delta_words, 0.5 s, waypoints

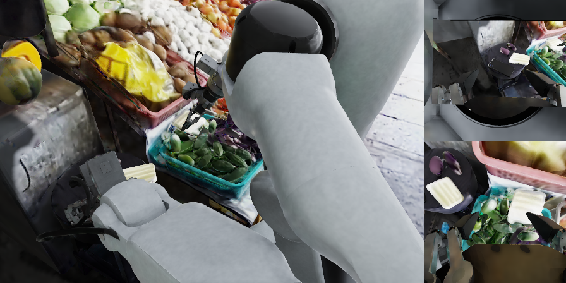R -83 683 882, -52 83 18, 34 0 94, 98. L -240 548 457, -46 61 64, 82 2 57, 98. Camera 687, 0 66 75, 100 0 0

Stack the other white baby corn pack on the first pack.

R right 12 down 28 away 77 tipaway 1 cw 18 tipleft 1 open 1 L right 0 tipaway 0 open 1
